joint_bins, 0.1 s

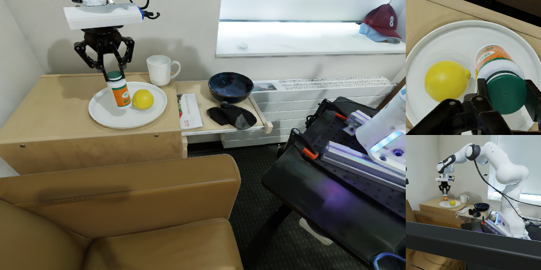R joints 28 53 12 -65 -9 116 55, 614 453 207, -4 3 -100, 30 95 2, 39. Camera 103 629 498, 47 -50 -72, -69 -72 5

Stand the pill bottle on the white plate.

129 129 128 129 128 128 129 1
